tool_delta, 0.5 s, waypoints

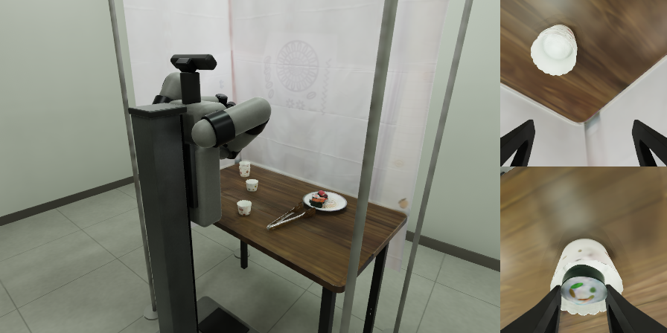R -308 565 1364, 8 100 2, -35 1 94, 35. L -69 433 1578, 2 99 13, -100 0 9, 78. Camera 625, 0 34 94, 100 0 0

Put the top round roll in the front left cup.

R499502514500500501515 L500500500500500500501
